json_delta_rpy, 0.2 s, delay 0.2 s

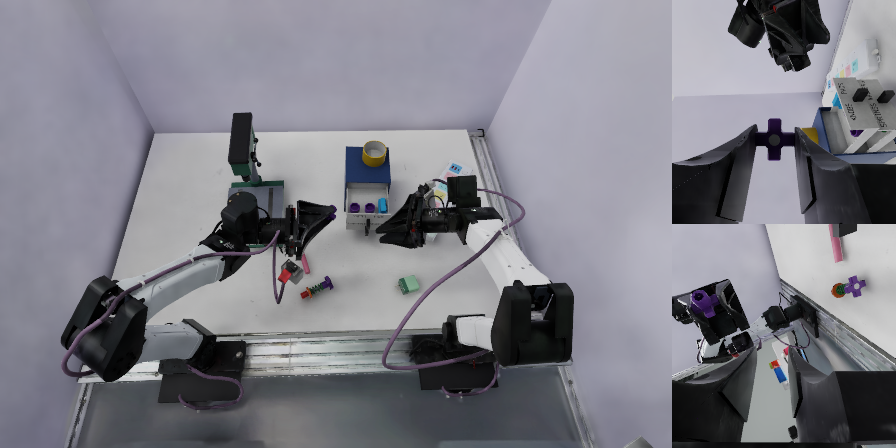R 228 -134 210, 23 90 -38, -26 -32 -91, 30. L 241 -2 263, 1 -100 -8, -2 8 -100, 37. Camera -184 -2 954, 51 -2 -86, -3 -100 1

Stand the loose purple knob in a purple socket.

{"left": {"position": {"x": 12.5, "y": -6.2, "z": -2.5}, "rotation": {"roll": 2.8, "pitch": 7.0, "yaw": 3.0}, "grip": 0.00}}
